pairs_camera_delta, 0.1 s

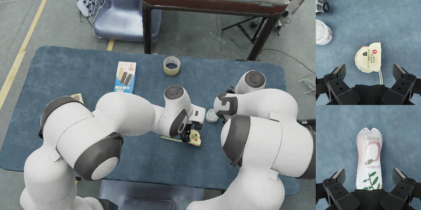R 390 -21 1188, 15 22 96, 82 52 -24, 85. L 149 119 1134, 28 50 82, -28 86 -43, 85. Camera 1162, 1 -44 -90

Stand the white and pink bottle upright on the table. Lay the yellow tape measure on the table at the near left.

R: position x=-1 y=-1 z=+1 rotation rx=+0.0 ry=-0.1 rz=+0.1 | L: position x=-1 y=-1 z=+2 rotation rx=+0.2 ry=-0.2 rz=+0.1
